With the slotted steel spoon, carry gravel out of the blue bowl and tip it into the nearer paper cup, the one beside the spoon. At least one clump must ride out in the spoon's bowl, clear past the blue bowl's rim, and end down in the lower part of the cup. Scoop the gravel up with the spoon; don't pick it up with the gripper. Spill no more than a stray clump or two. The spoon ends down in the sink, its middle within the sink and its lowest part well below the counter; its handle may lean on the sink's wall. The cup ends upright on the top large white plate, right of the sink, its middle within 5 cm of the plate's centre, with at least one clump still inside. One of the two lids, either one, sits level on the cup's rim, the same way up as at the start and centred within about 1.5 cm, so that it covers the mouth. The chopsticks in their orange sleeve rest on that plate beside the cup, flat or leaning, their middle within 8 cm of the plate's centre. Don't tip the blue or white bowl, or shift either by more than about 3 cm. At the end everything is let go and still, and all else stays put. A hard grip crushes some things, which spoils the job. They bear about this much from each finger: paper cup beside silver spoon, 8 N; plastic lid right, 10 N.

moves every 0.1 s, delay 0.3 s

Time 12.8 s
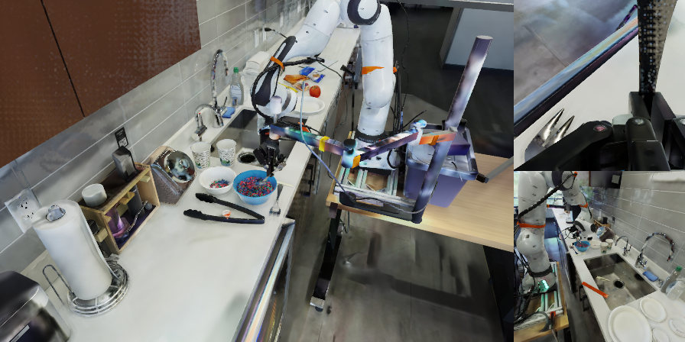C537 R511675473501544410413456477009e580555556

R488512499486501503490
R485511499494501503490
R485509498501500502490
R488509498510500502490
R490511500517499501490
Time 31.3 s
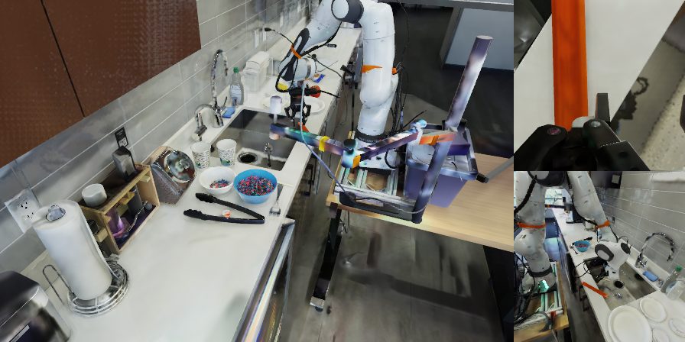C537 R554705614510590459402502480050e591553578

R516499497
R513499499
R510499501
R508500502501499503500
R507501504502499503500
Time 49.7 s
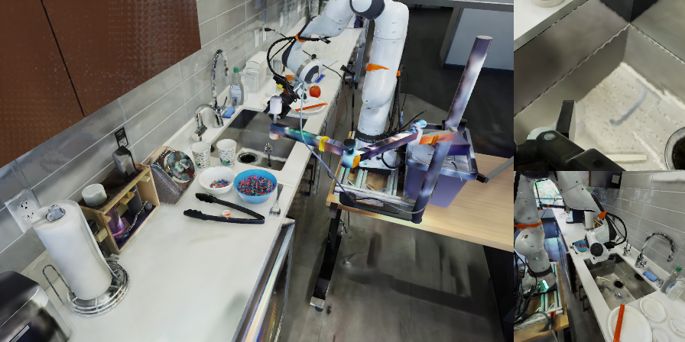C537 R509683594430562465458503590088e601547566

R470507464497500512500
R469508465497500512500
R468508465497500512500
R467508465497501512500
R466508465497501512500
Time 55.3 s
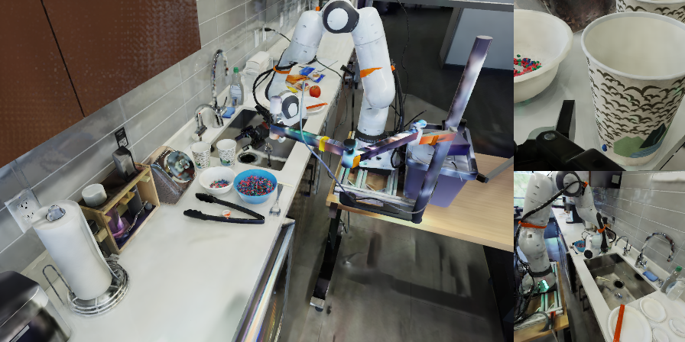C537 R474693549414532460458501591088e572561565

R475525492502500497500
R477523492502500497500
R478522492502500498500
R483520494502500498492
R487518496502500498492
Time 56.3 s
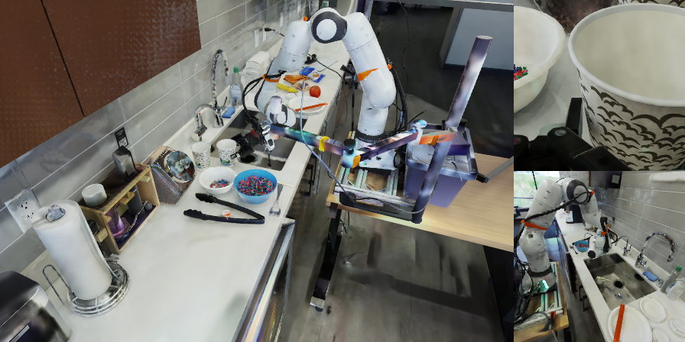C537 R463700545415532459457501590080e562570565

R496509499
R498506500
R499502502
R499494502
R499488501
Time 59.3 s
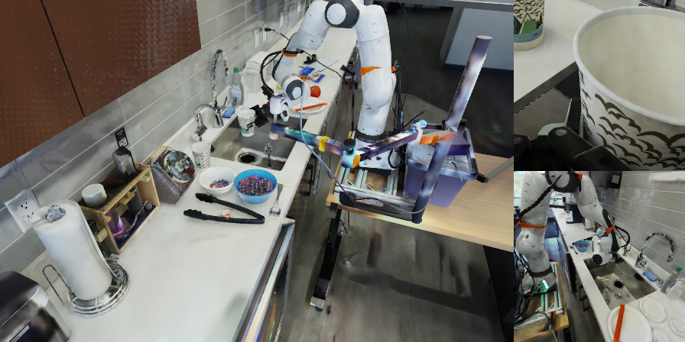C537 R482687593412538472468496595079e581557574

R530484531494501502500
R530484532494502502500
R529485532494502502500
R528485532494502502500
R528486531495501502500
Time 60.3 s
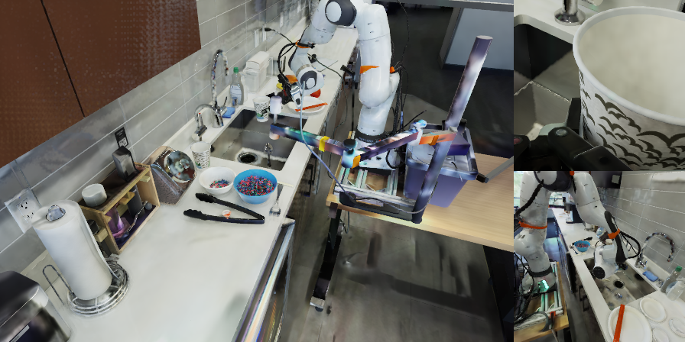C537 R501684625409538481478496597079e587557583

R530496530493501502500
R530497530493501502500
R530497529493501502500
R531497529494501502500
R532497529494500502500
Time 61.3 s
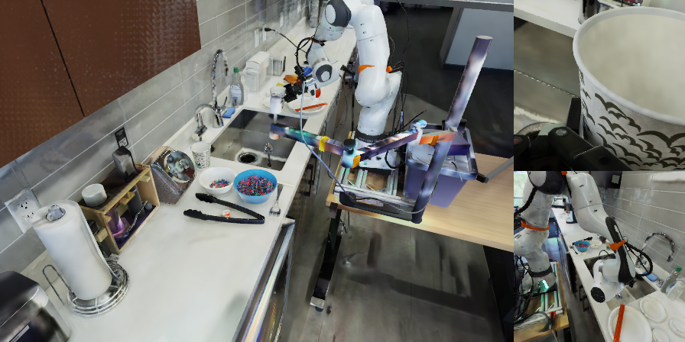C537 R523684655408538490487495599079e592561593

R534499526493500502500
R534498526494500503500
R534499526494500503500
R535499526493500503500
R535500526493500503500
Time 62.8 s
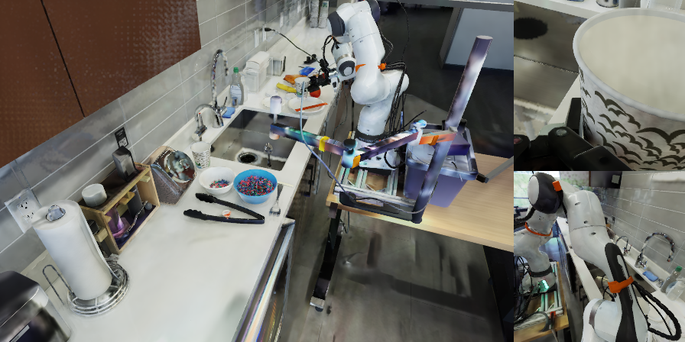C537 R561687696407537503501495600079e600575614

R504514496494497503500
R503513496494498504500
R503511495495498504500
R503508495495498505500
R503505495496499505500
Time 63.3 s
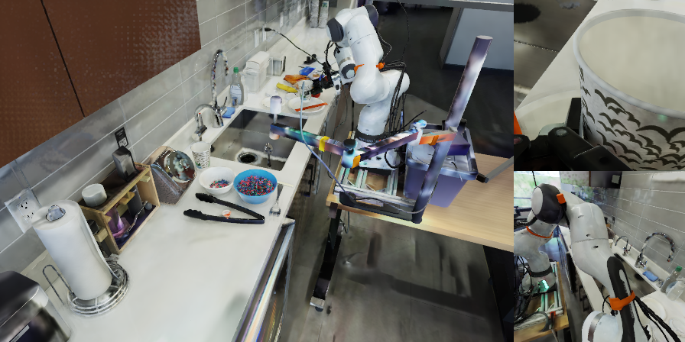C537 R565694700408538503501496600079e601582619

R502503495496499505500
R502502495497499505500
R501502495497499506500
R501500495497499506500
R502498495497500506500
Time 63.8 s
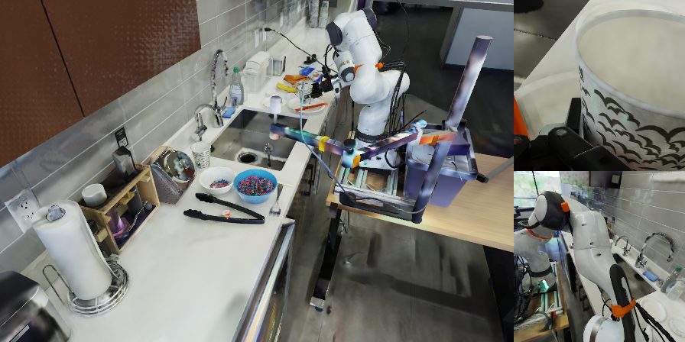C537 R566700700408539501500498600079e601586622

R502496495498500506500
R502494495498500505500
R501493495498499505500
R501493495498499505500
R502494496498499505500
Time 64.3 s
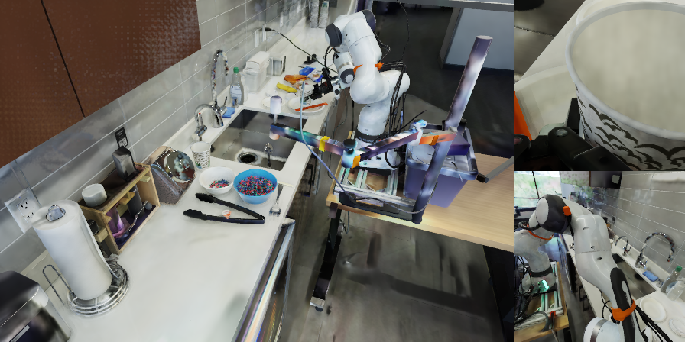C537 R566702700408539501500499600079e601587623

R503496496498500503500
R502498497
R500500497
R498500497
R498501497
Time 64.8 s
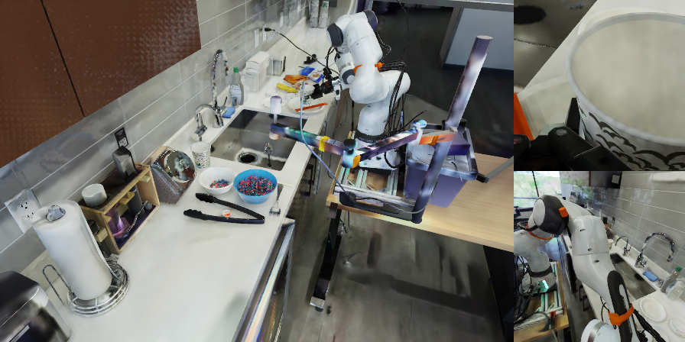C537 R566700700406535501501500600079e603587623

R499501498
hold
hold
hold
hold
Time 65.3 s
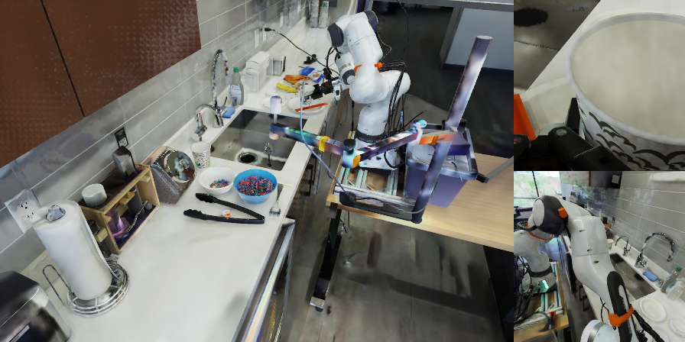C537 R566700699406534500500500600079e603588623

R500499500500500499509
R500499500500500499509
R500500500500500499507
hold
hold
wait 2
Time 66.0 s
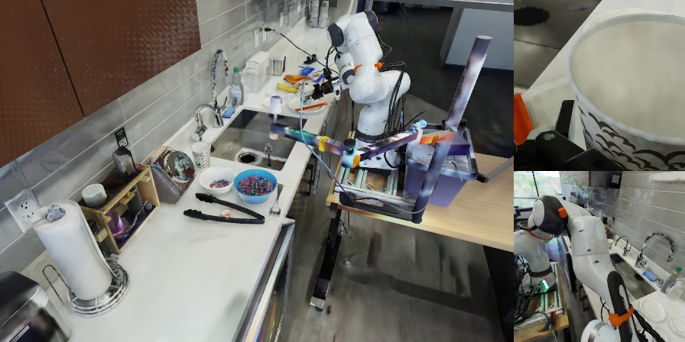C537 R566700699406534500500500600088e603587623

hold
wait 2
R508498500
R516496500
R522493500
R526490500
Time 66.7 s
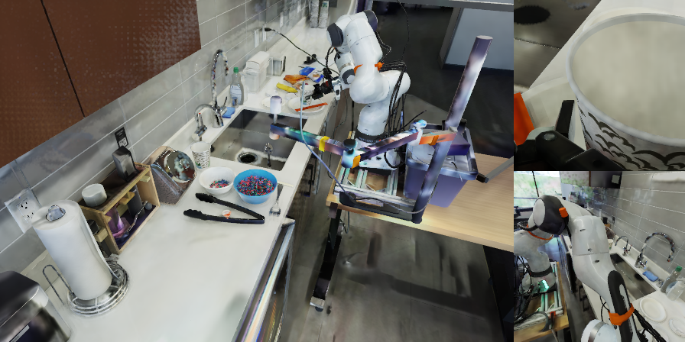C537 R566700699406535499500500600088e603587623

R535476501499501501500
R544463501498502500500
R534454505497505494500
R519448507495507489500
R500449507494509484500
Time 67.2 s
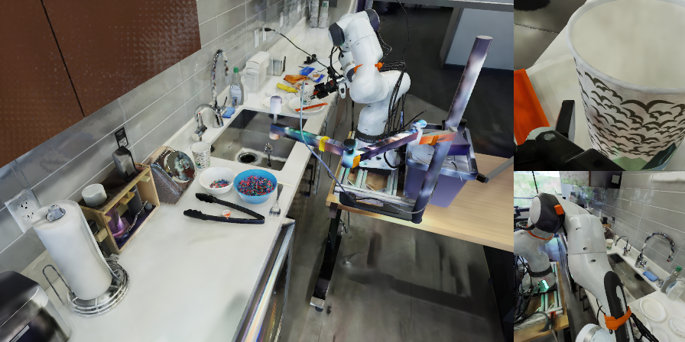C537 R575699700408539500500501600088e604585622

R487453507494510480500
R480460506493511478500
R479466505493511478500
R480474505493512478500
R482481507493512478500
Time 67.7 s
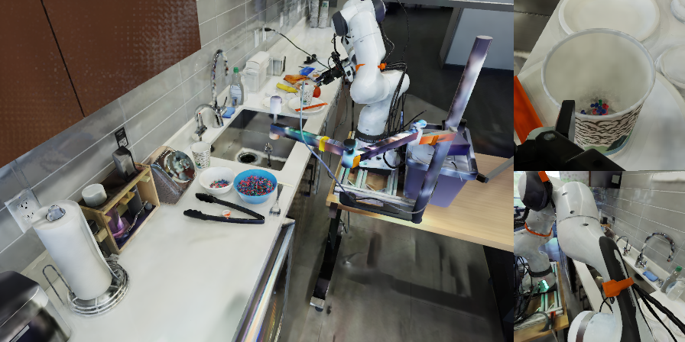C537 R583682706417556505510506599088e604573613

R481490509493512479500
R479496512493511479500
R476503516493511478500
R474508520493511477500
R473513523493511476500
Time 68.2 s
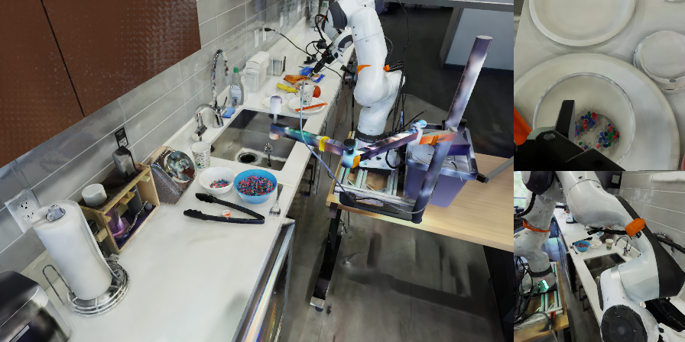C537 R574673710439579509527510596088e596564600

R472519526493511476500
R473527529493511475500
R474532531493510475500
R478542530493509477500
R481548527493507480500
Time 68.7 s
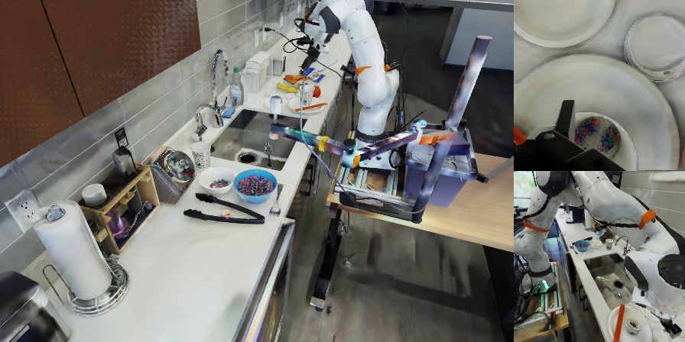C537 R563673714464593508543509590088e586567598

R486550523493505483500
R492541518494503488500
R496536514495502492500
R499531512495501494500
R500527509495501496500
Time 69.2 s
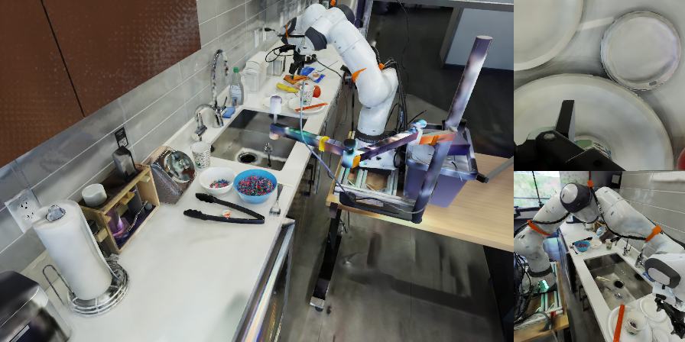C537 R555684723489599506555501584088e574583604

R499524507495500497500
R498523505495500498500
R497521503495499498500
R496520502495499499500
R496519501496499499500
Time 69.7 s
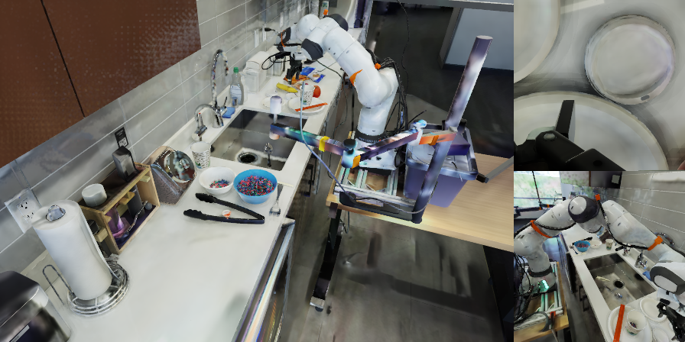C537 R554693727497600505557498582088e571593609

R496519501496500499500
R497519500495500499500
R497517499495499500500
R498514499495499501500
R498512498496499501500
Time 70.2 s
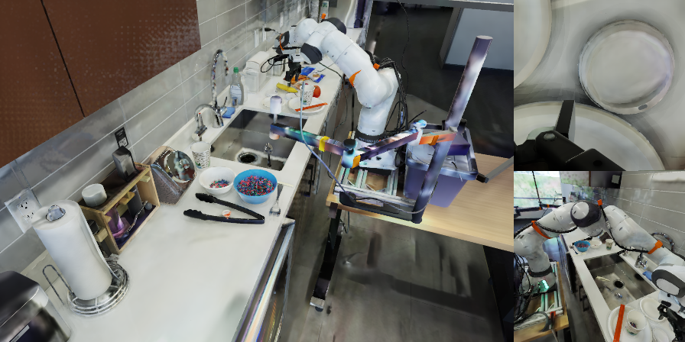C537 R553696728499600504558497581088e570597611

R498510497496499501500
R497510496496499501500
R497510496496499501500
R499509497496499501500
R500506499
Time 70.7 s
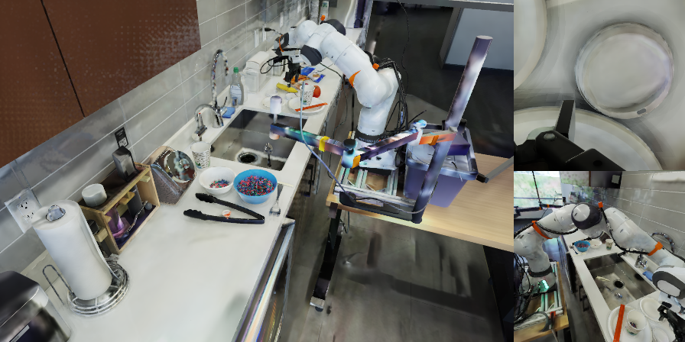C537 R553698729500600504558497581088e571599612

R500503500
hold
hold
hold
hold
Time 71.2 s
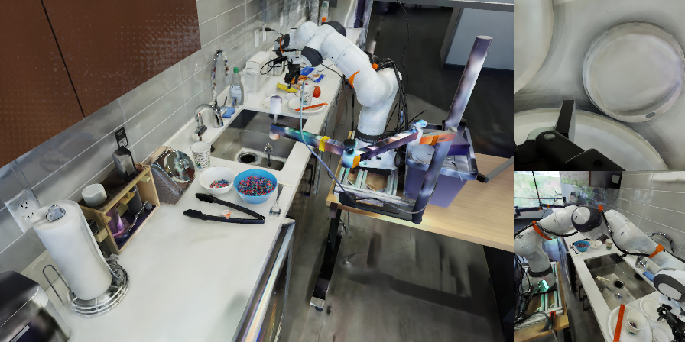C537 R553700728499600500558500582088e572601614

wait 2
R501510500
R502518501
R502522501
R503523504
R502521507
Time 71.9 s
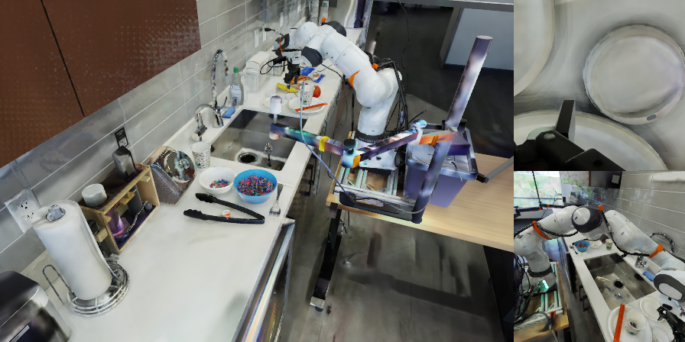C537 R553701728499600500558501582088e572602614

R500517509503500501500
R499514510503500502500
R498509509504500502500
R497508509504500502500
R497508509503500502500
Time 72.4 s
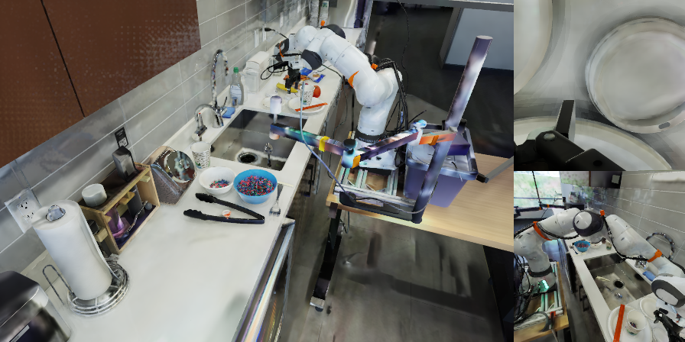C537 R554708726501600497557502582088e572605615

R497510508503500502500
R498511508503500502500
R498509508503500502500
R498506509503500502500
R497503509503500502500
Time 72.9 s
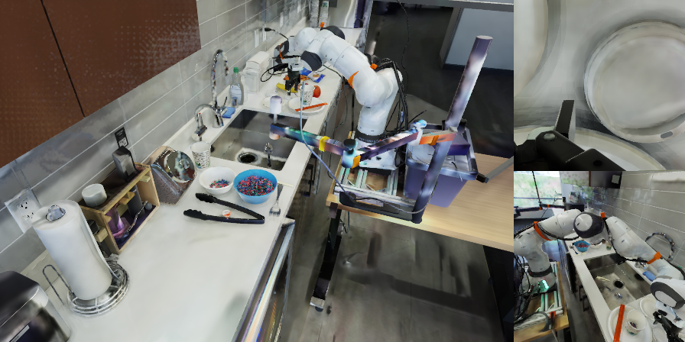C537 R554711726501600498557501582088e572606616

R497502509503500503500
R497502508503500503500
R497502508503500502500
R497502506503500502500
R498501504
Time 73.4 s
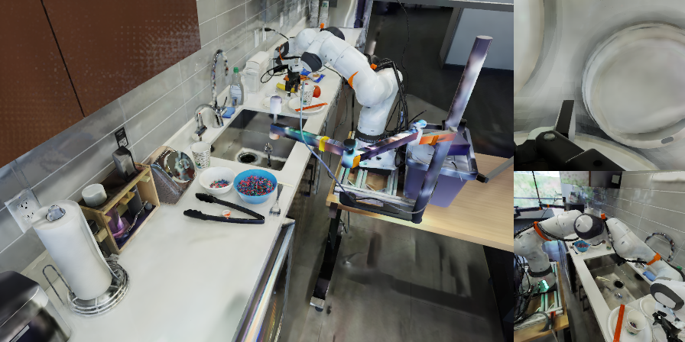C537 R554712727501600498557501582088e572608616

R498501502
hold
hold
hold
hold
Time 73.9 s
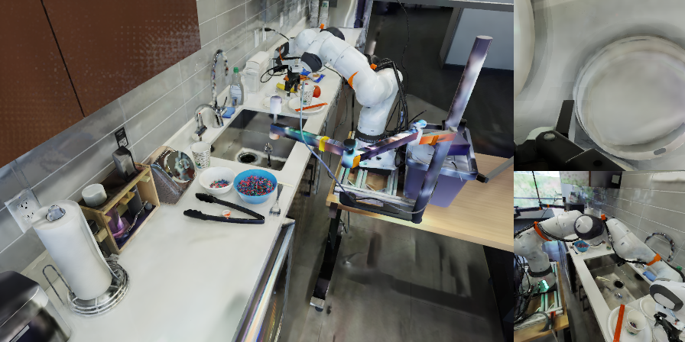C537 R553713729499600501558500582088e572608616

hold
R501503499
R501505499
R500508499
R500510499
R500508499
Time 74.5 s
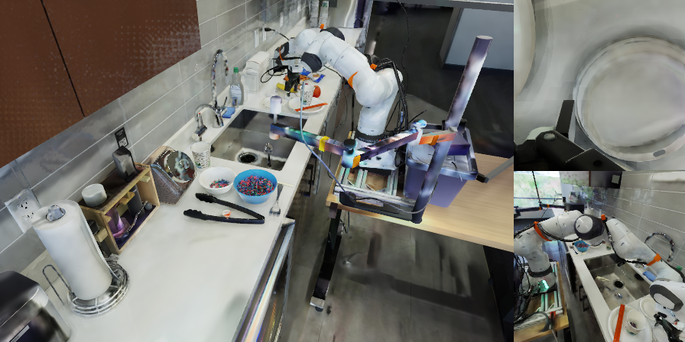C537 R553713729499600501557500582088e572608616

R500504500
hold
hold
hold
R500499500500500500494
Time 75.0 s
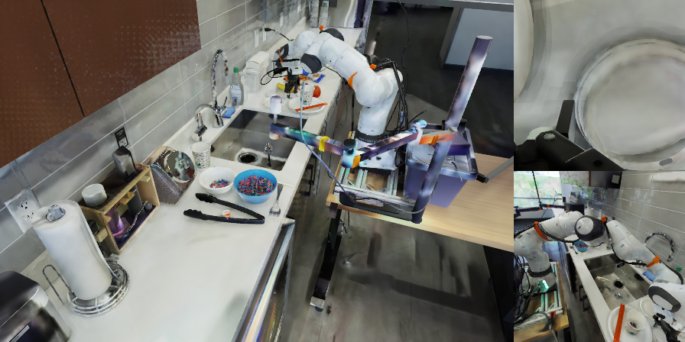C537 R553716728499600501557500582088e572609616

R500499500500500500494
R500499500500500500495
hold
hold
hold
hold
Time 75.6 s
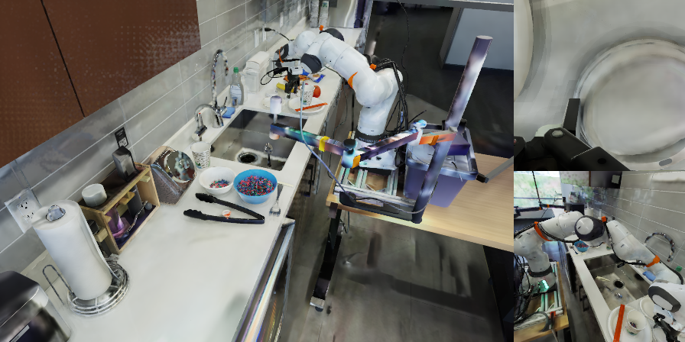C537 R553716728499600501557500582082e572609616

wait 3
R500502500
R500504500
R500506500
R500508500
R501509500
R501511501
R501511501
R501512501
R501513501
R501515501
R501517501
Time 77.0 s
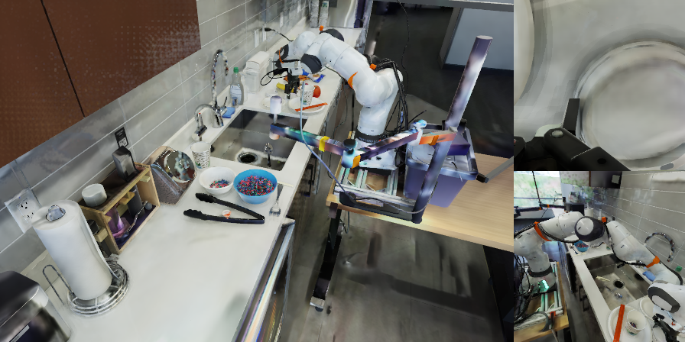C537 R553717728499600501557500582082e572610616

R501518501
R501518501
R500500500
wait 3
R499495501
R499489503
R499481503500500500500
R501474501
R504464496
R506456491
R509450485497501499500
R510448480496501498500
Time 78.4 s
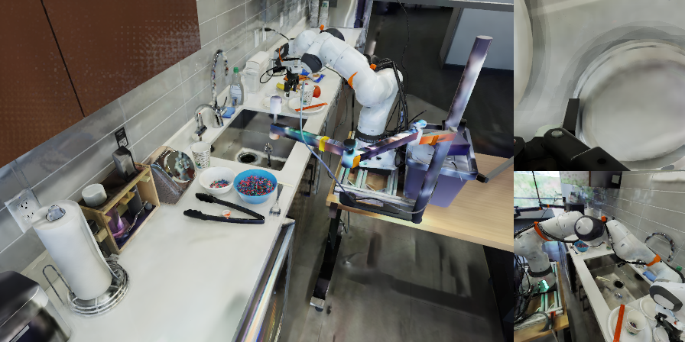C537 R552713731498600503557499582082e572608616

R513442474496501498500
R516437469496501498500
R525442457496501498500
R533448446495500499500
R537468438495500500500
